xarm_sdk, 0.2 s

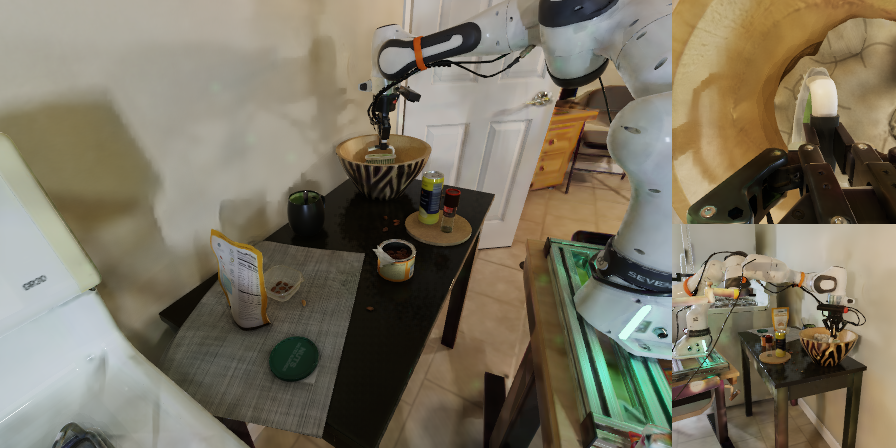R 594 -456 151, -1 1 -100, -43 90 1, 18. Camera 286 591 508, 37 -77 -52, -91 -41 -4
arm.set_servo_cartesian([593.8, -456.3, 150.7, 179.5, -0.3, -154.7])
arm.set_gripper_position(170)

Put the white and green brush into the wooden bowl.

arm.set_servo_cartesian([600.3, -458.8, 144.8, 180.0, -0.1, -155.0])
arm.set_gripper_position(0)
